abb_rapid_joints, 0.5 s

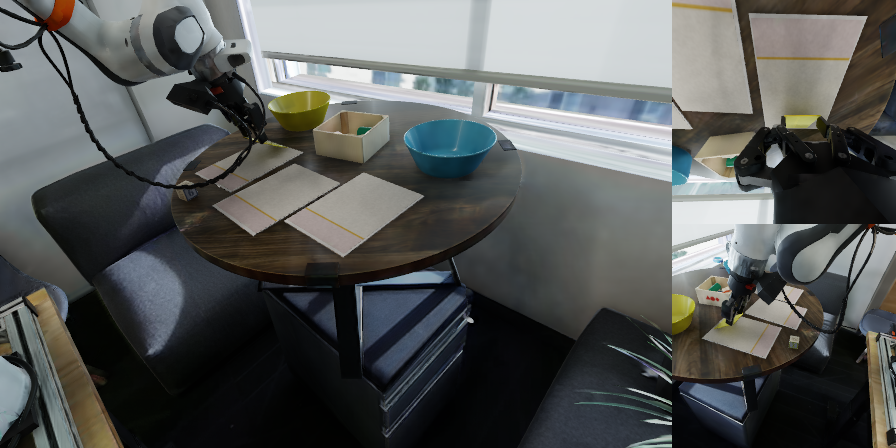R joints -9 17 23 -121 -21 153 26, 628 153 59, 29 2 -96, -5 100 0, 59. Camera 232 -584 382, 51 62 -60, 71 -69 -11
MoveAbsJ [-8.7,16.6,22.8,-121.3,-21.2,153.3,26.3], vmax, fine, tool0;
g_MoveTo 58.8;

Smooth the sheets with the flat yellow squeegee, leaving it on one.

MoveAbsJ [-8.9,16.5,23.0,-121.4,-21.0,153.5,26.1], vmax, fine, tool0;
g_MoveTo 18.7;
